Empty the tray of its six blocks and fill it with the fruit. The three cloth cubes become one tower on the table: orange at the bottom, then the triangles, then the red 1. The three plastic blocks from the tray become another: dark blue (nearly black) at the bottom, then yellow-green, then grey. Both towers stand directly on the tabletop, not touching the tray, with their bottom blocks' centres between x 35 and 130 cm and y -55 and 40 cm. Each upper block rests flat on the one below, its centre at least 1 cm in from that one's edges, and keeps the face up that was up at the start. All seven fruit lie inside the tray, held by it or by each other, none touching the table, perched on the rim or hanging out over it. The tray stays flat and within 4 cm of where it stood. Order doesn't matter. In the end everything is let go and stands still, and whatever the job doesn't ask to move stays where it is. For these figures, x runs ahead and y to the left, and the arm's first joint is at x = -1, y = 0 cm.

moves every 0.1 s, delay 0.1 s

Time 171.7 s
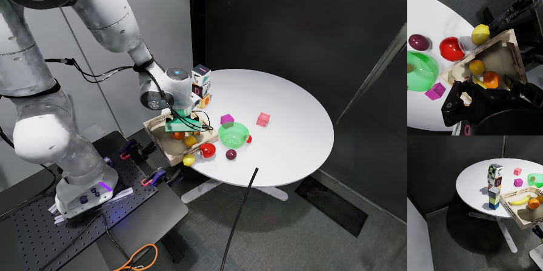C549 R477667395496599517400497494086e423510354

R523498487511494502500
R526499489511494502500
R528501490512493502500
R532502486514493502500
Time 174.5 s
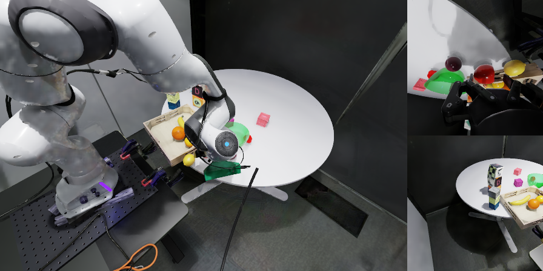C549 R505675376489584553402500479086e448523337

R501503502
hold
hold
R500498499
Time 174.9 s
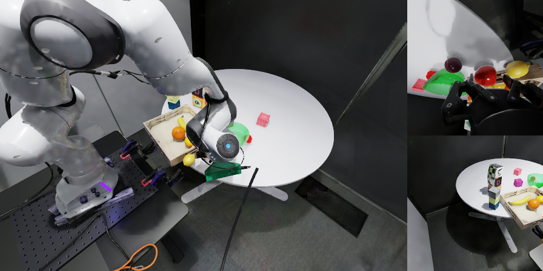C549 R506677377488584553402500478086e449524337

R499498499
R499498499
R499498499
R499498499
R499498499
R499498499
R499498499
R499498500
R498498500
R498498500
R498498500
R498499500
R498499500
R497500500
R498500500
hold
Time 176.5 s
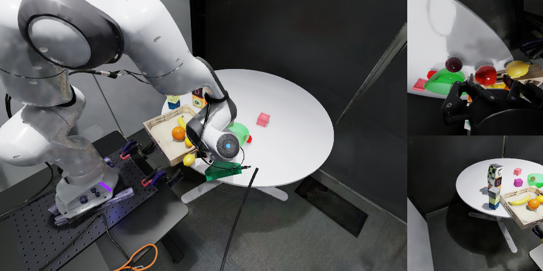C549 R506676377488584554402500478086e449524337

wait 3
R501498503
R501497506500498499500
R500501509
R499506511
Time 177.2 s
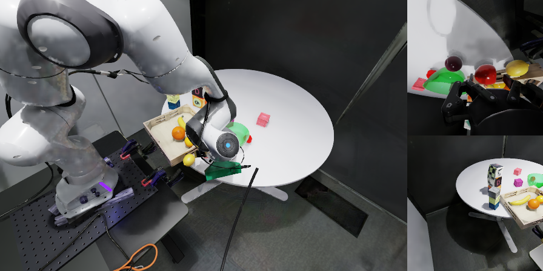C549 R506676378488584554402501478086e449524337

R498512513
R498517514
R499522515
R500526515
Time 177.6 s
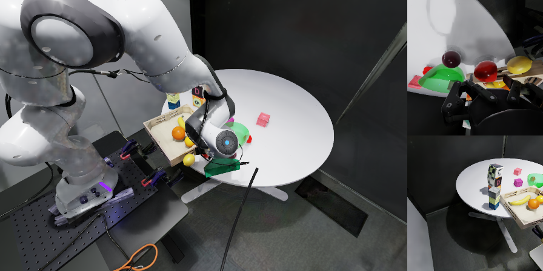C549 R504676382487583555403500477086e450524338

R501528515
R502529515
R504526513
R505524511e518518501
